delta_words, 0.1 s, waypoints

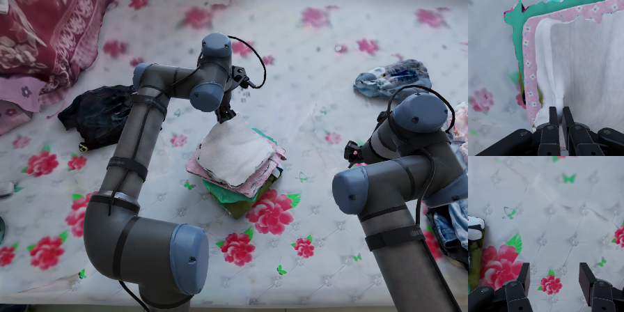R 353 694 335, 8 99 12, 82 0 -57, 50. L -45 779 569, 0 100 0, 67 0 -74, 7. Camera 1062, 0 88 48, 100 0 0

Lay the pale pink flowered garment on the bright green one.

R right 1 up 1 near 1 close 1 L left 18 down 89 away 21 tipaway 0 close 7
